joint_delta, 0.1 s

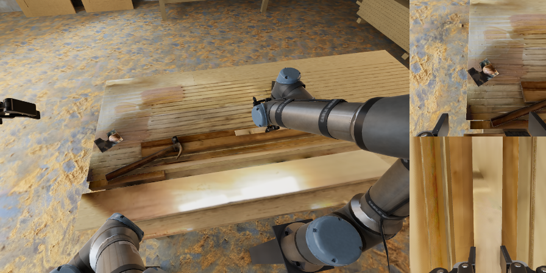R joints -79 -103 -120 -47 90 -78, 501 -387 54, 0 0 -100, 100 -1 0, 29. L joints -45 -54 -110 -85 69 41, 382 411 435, 50 -1 -87, 0 -100 1, 88. Camera 1 -2 803, 55 -9 -83, -16 -99 -1

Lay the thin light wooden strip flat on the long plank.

R501490493516500495471
